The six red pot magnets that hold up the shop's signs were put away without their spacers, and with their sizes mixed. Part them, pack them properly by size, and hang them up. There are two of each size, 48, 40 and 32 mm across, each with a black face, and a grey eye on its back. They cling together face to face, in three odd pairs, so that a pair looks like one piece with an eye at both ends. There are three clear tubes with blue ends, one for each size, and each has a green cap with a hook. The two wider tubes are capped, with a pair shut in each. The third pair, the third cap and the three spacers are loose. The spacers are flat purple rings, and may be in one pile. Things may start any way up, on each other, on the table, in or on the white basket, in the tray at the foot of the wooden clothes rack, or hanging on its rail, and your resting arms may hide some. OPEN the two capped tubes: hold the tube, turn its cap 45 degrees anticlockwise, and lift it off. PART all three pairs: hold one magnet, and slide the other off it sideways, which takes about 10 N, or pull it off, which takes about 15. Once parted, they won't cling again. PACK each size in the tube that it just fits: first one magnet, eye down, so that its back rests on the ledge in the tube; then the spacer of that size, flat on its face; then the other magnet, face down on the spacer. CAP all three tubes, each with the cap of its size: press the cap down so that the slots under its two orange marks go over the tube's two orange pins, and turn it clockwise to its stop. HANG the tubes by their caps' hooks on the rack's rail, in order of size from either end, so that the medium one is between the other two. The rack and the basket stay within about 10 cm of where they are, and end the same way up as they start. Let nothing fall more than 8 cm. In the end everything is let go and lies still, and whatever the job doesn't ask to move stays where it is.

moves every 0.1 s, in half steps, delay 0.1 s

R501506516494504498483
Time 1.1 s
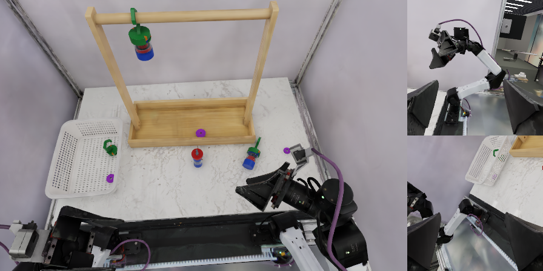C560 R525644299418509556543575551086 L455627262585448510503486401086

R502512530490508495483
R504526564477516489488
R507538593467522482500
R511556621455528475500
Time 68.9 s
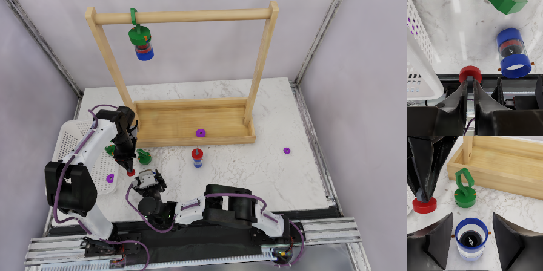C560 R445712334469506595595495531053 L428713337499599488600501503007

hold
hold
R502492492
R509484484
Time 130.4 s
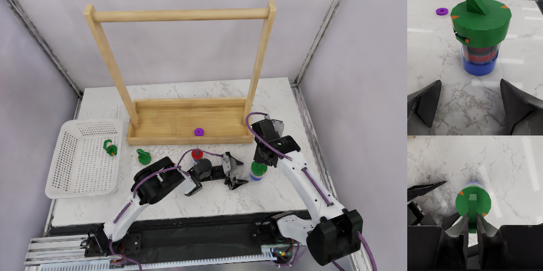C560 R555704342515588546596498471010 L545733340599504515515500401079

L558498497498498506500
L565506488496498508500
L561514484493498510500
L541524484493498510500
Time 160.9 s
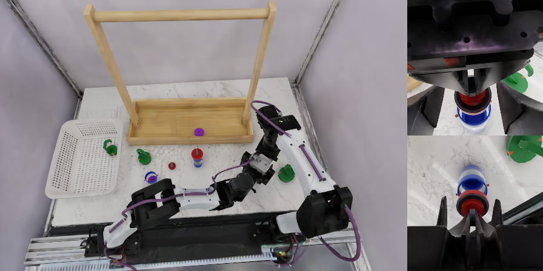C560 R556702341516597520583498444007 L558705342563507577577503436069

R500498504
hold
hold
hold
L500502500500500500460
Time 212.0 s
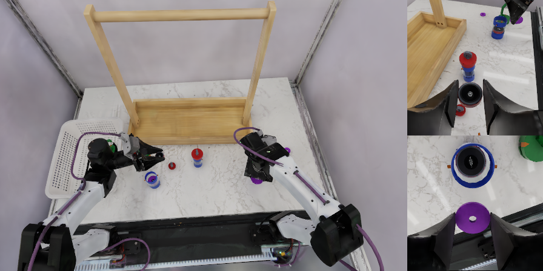C560 R552714327517593531595492470046 L464688341595508531531500405031

R496492536526514508490
R491486544526512508490
R489484547526512508490
R487484547526512508490
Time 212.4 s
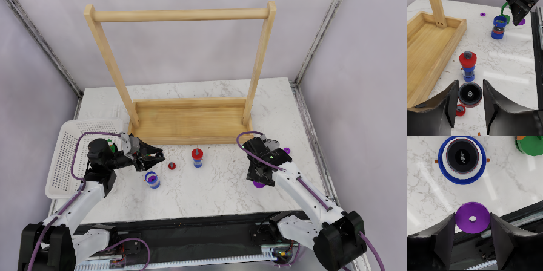C560 R552715325518593531595493469046 L464688341595508531531500405031

R487484547526510508490
R487482547526510508490
R489484543522508507490
R490486533518506507490
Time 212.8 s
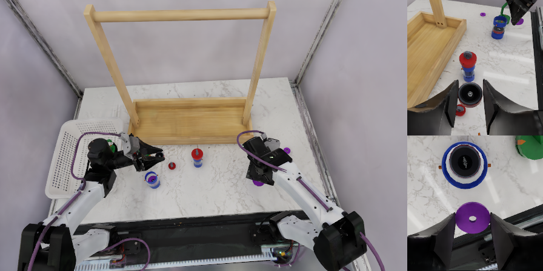C560 R552715328517592536594495466046 L464688341595508531531500405031

R492490526512504505490
R493492518508502504490
R495494510
R498496504
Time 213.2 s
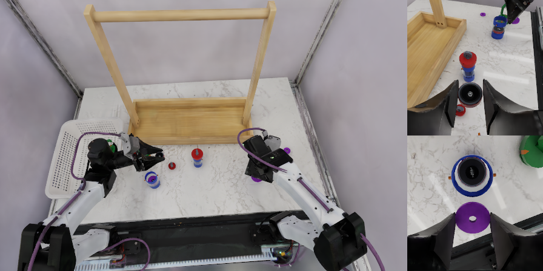C560 R551714331516590541593499464046 L464688341595508531531500405031

hold
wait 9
R501496514500496500490
R504496528502494500490
R515502551
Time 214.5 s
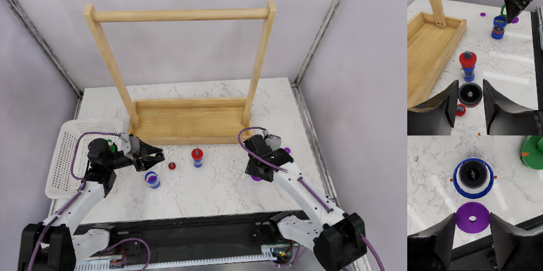C560 R552713332516590541593500463046 L464688341595508531531500405031

R520510569
R516520563500496500490
R507524549
R496522528502494502490
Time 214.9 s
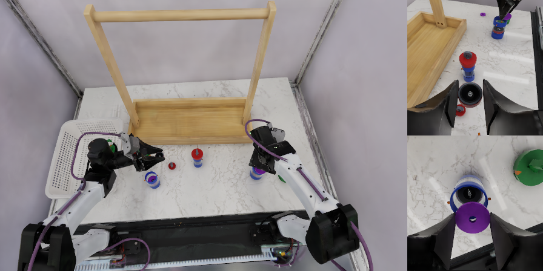C560 R556715340518590540592498462046 L464688341595508531531500405031

R493518514
R496520506
R496520502
R498520498
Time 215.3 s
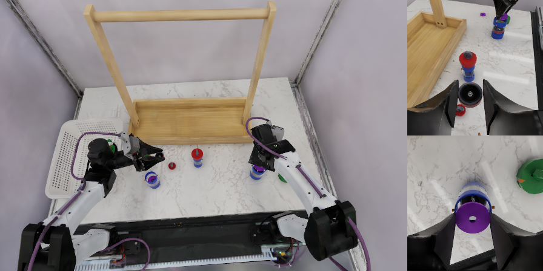C560 R556714342516589542593500463046 L464688341595508531531500405031

R498520496
R498520496
R498520496
R498520496
R500518494
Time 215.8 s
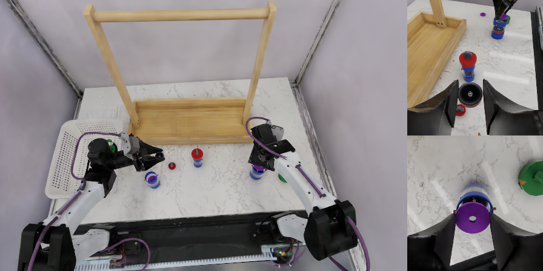C560 R555715342516589542593501464046 L464688341595508531531500405031

R500512494
R500506496
hold
hold
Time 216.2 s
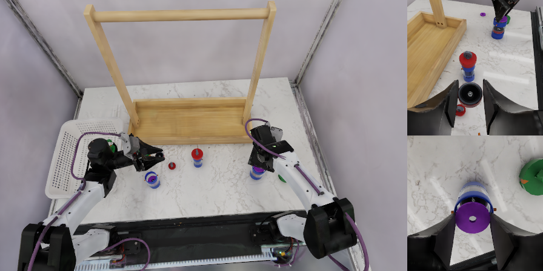C560 R555717342516590541593500464046 L464688341595508531531500405031

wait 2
R502498500
R502498502
R504498504
R504498504
R502498504
R500498504
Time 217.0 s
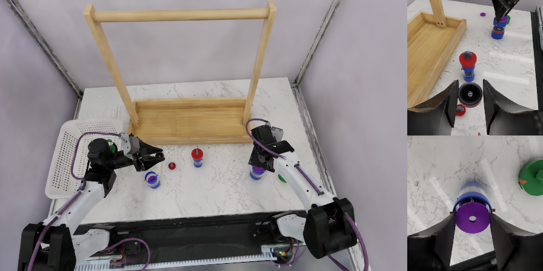C560 R556717342516590541593500464046 L464688341595508531531500405031

R500498504
R500498504
R500498504
hold
R498498504
R498496504
R498496502
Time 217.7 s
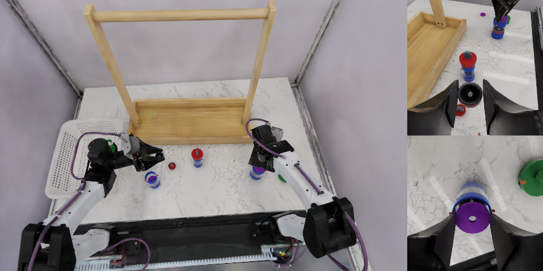C560 R556717342516590540593500464046 L464688341595508531531500405031

R500496502
R500496502
R500496502
R500496502
R500494504
R500494506
R500494506
R500494506
R500494506
R498494506
R500496504
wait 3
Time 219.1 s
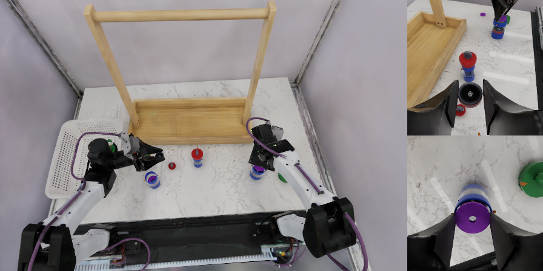C560 R556717343516590541593500464046 L464688341595508531531500405032

R500502498498500500516
R500500498498500500516
R500500500498500500516
hold
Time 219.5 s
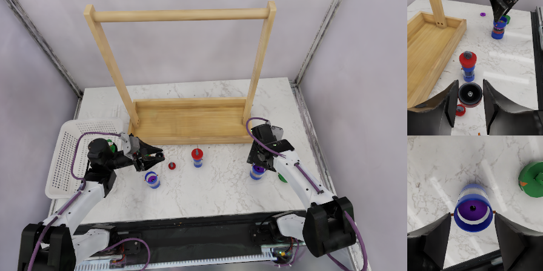C560 R556717343516590541593500464061 L464688341595508531531500405032

hold
R500502496
R500502496
R500500496
R500500496
hold
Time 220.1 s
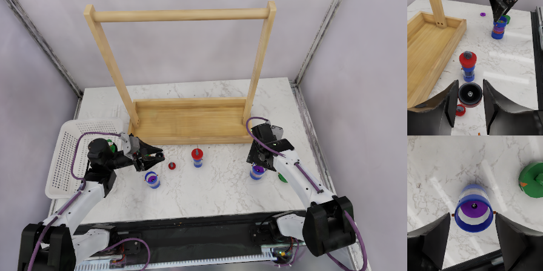C560 R556717343516590540593500464061 L464688341595508531531500405032

hold
hold
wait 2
R498490492
R497478484496500498500
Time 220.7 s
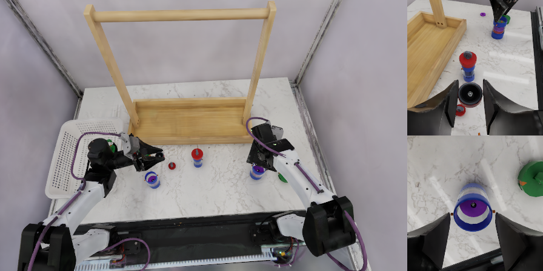C560 R556717343516590540593499464061 L464688341595508531531500405032

R483454481496496498469
R469434484498494498469
R436420490500486498477
R414418493498480498500
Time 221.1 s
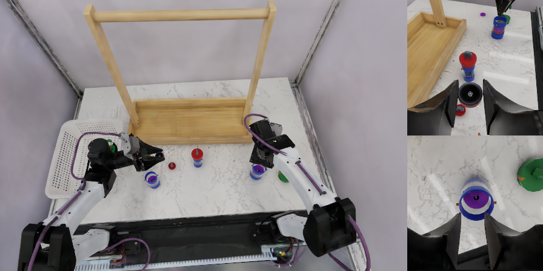C560 R551707342513590541595500469030 L464688341595508531531500405032

R390432500496472496500
R378446505496468494500
R369466508496466494500
R367478512498466494500
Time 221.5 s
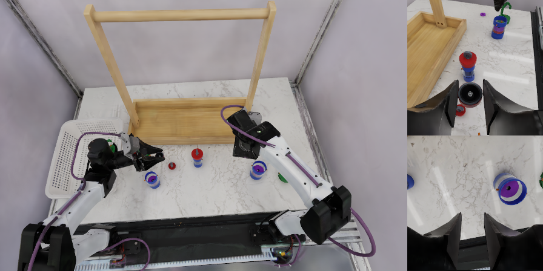C560 R530696345503590543599501489030 L464688341595508531531500405032

R371494514500466496500
R375508515502466496500
R385518513502468496500
R389522514504468496500
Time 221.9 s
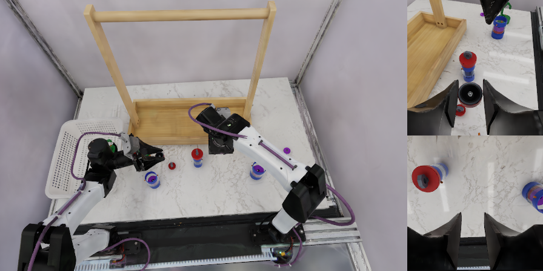C560 R509696347497591541600500508030 L464688341595508531531500405032

R403518514504474498500
R415514515504476500500
R437508512504482502500
R453504509506486502500
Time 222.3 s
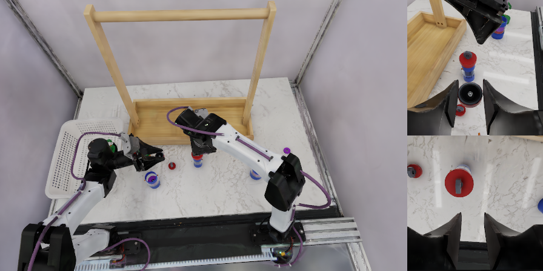C560 R496700349494591540598498519030 L464688341595508531531500405032

R470502502504492502500
R478500499504494502500
R482498501504496502500
R486500501
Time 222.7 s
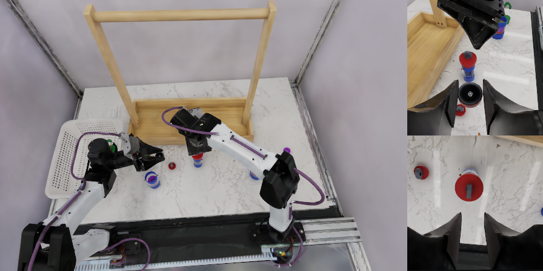C560 R494700349493591540598498522030 L464688341595508531531500405032

R488500501
R488500499
R490502499
R492502500
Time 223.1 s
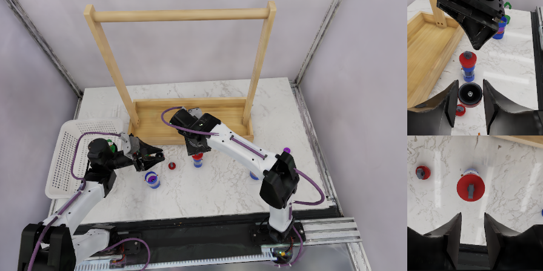C560 R493700349491591541597499523030 L464688341595508531531500405032

R496502502
hold
R504504502
R504502500
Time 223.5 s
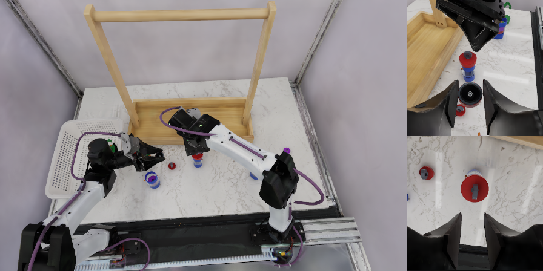C560 R492700350491590542597499523030 L464688341595508531531500405032

R504502500
R504502500
R504502500
R504502500
R504502500
R504502500
R502508508
R499516516502502502500
R497534524
R496550532502504502500
R498560530500504500500
R502558532498506498500
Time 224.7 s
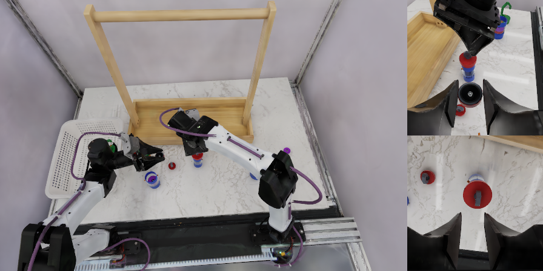C560 R490705352490590542597500524030 L464688341595508531531500405032

R507542524498506498500
R507528518
R507516510
R510510507
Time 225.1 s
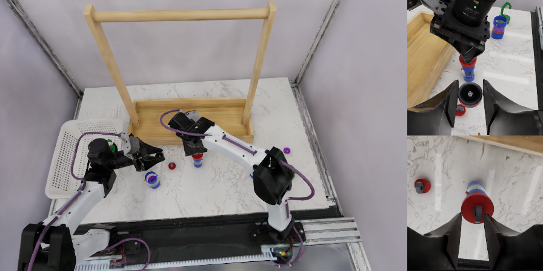C560 R490710354491590542597499522030 L464688341595508531531500405032

R510508507
R512508507
R512508505
R512508505
R512508505
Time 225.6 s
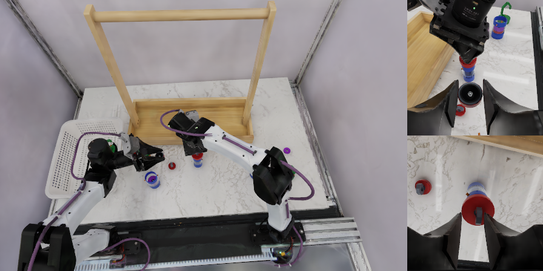C560 R491710354491590542598499522030 L464688341595508531531500405032

R506504502
hold
hold
R498500498500500500470
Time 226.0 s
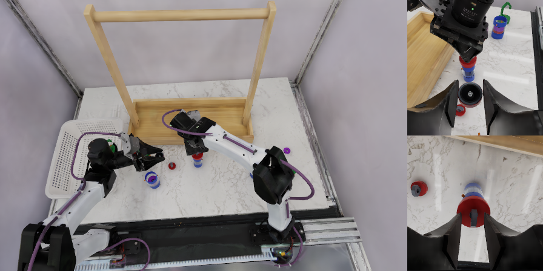C560 R492711355492590542598499521030 L464688341595508531531500405032

R498500498500500500470
R500500498500500500480
R498500498500500500493
R498500498500500500493
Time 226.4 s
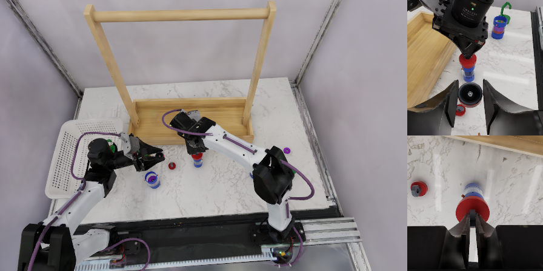C560 R492711355492590542598499521007 L464688341595508531531500405032

R500500498500500500493
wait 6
R500498500
R502496498
R502490498
R502484498
R502474498498500500493
R504464498
R504450496 L510504509504498500490
R498436496498500500493 L519508517506496500490
R509430490494504502493 L538528530508496498490
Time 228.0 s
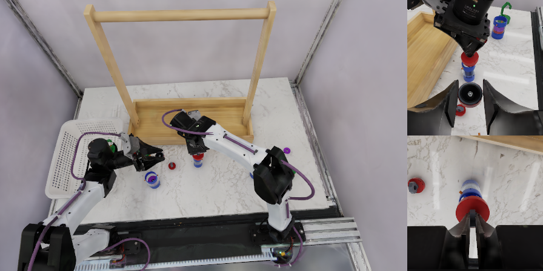C560 R493708354494591541598497521007 L464688341595507531531501405032

R525430481488508501493 L556548537508496498490
R556444467476516503493 L568566540504494496490
R581448455467524508493 L568570540504494496490
R589464453463530514493 L564560540506492496490
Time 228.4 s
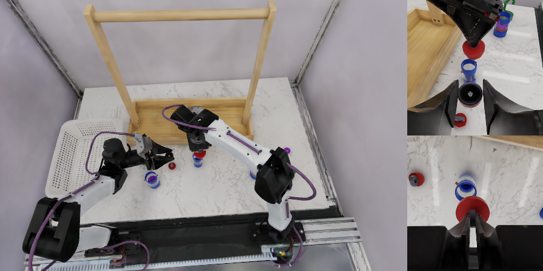C560 R498703352498594534599496516007 L474700345595509529529499404032

R587472451463532522493 L558550537508494496490
R561506453463526524493 L544532529508494496490
R530538460462520526493 L533516524508496496490
R502556472467514524493 L521492521510496495490
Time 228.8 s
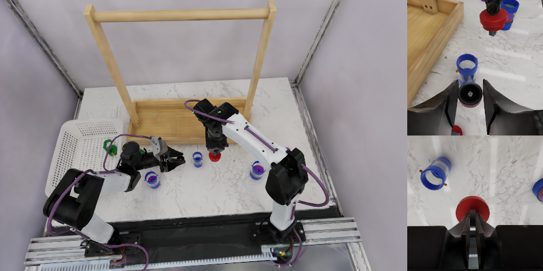C560 R512705348497598518600503500007 L481712347595512529530495405032

R483562481471510524493 L513478519512496495490
R476542493481508521493 L511476517510498495490
R480534495483506517493 L511478515510498497490
R484518495487504511493 L509478513508500496490
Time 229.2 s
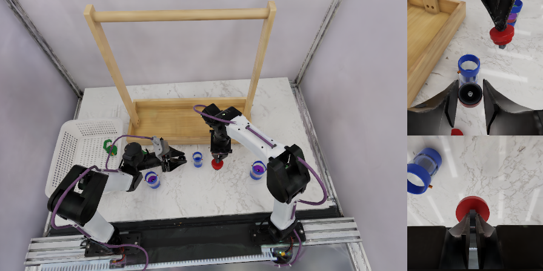C560 R513714346493599508600507495007 L482711348595511530531497405032

R486506495491504510493 L509480513508500496490
R486498495493504510493 L507484510506500496490
R488496495494504508493 L506490506
R488496493494502508493
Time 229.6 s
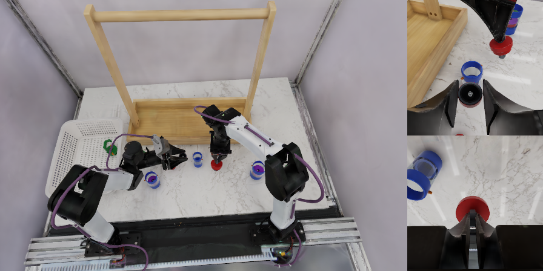C560 R512715347492599507599509494007 L483709350595508530530500405032

R490494491494502508493
R492496494494502506493
R494496496496502504493
R498496498
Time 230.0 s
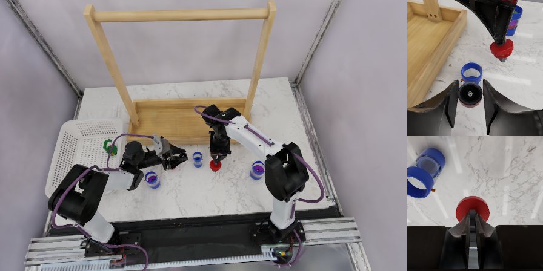C560 R511715346489599505599511493007 L483709350595508530530500405032

R500496498
R500496498
hold
hold
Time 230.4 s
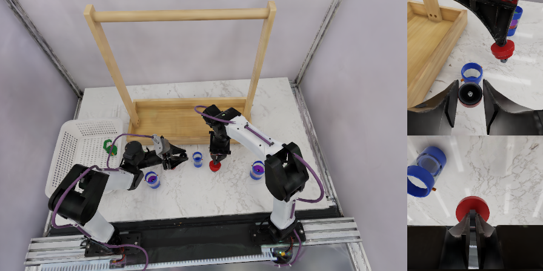C560 R511715346489599504599512493007 L483709350595508530530500405032

hold
R500496502
R500496504
R498496504
R498496504
R498496504 L504506502496498506490
R500498504 L508510504493496510490
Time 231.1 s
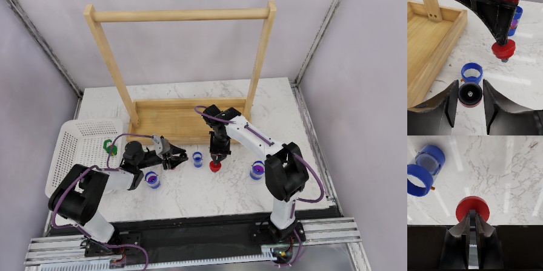C560 R511715345489599504599512493007 L483709350595508530530499405032

L524508507489496517490
L536502508488496525490
L549494511492498530490
L553488513496498532490
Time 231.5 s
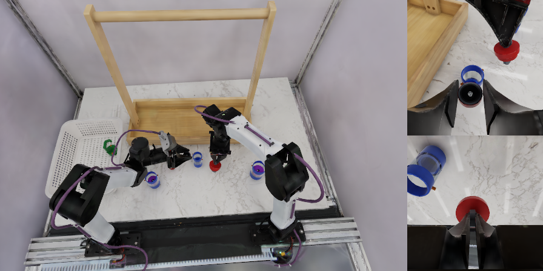C560 R511715346489599504599512493007 L489709352594518530532496405032

L545498513498500526490
L537514510499500522490
L518532505499500516490
L508548500499500512490
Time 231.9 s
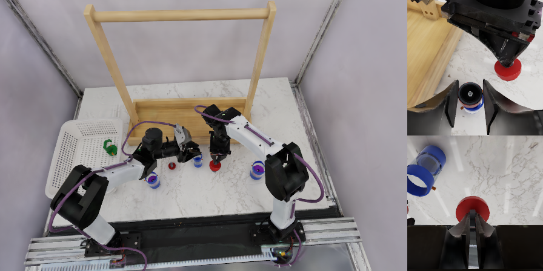C560 R511715346489599504599512493007 L497707355592525530531500405032

L500548496497500510490
L498536494500502506490
L498520494
L498514492
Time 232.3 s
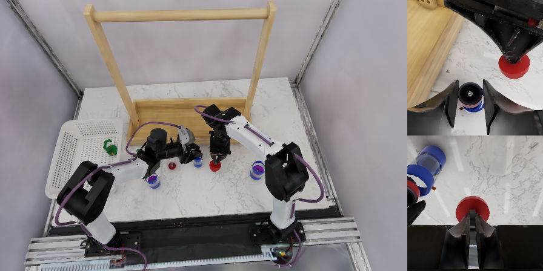C560 R511715346489599504599512493007 L498712355591529530532498405031

L498510492
L498508492
L498508492
L498508492
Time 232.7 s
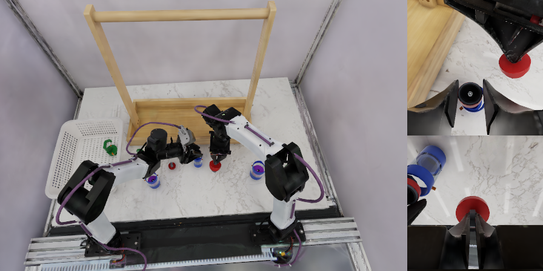C560 R511715346489599504599512493007 L498713355591529530532498405032

L498508492
L498508492
L498506494
L500504494
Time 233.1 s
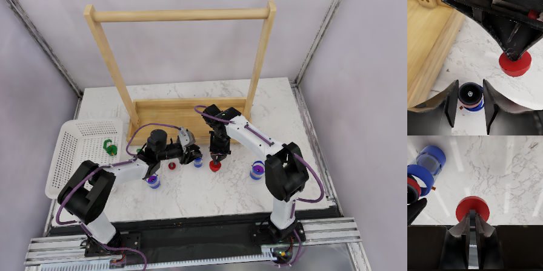C560 R511715346489599504599512493007 L497713355591529530531500405032

L500502496
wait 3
L500500496
L498500492
L498498494
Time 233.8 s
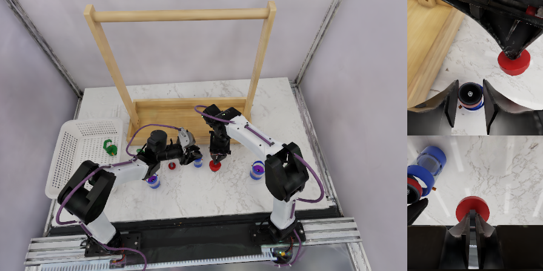C560 R511715346489599504599512493007 L497714354591529530531500405032

L498498494
L500492498
L500492498
L502492498
L502492498
L500492498
L500492500
L500492500
L500492500
L500492502
L500492502
L500492500
L500494502
L500496502
L500504502
L500510502
L500514502
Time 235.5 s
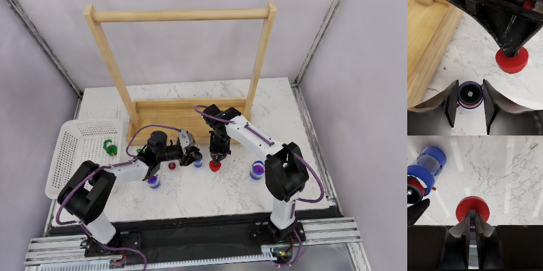C560 R511715346489599504599512493007 L497714354591529529530500405032

L500520500
L500520500
L498520500
L500522500
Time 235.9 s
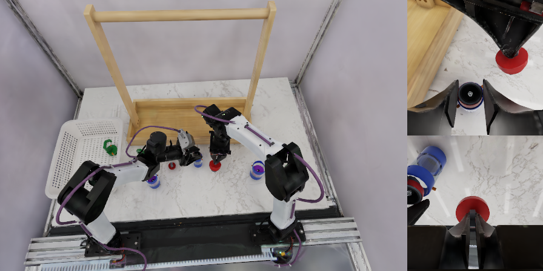C560 R511715346489599504599512493007 L497714354591528530530501405032

L500522500
L500522500
L498522500494500502490
L498522500494500502490
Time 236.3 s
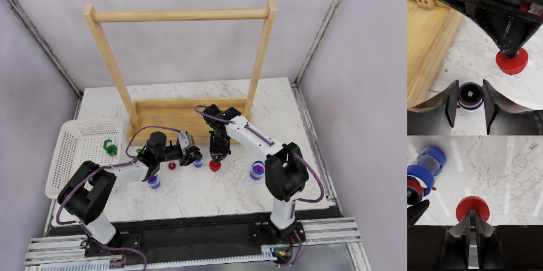C560 R511715346489599504599512493007 L497714354591527530530502405032

L498522500494500504490
L498514500
L498506502
hold
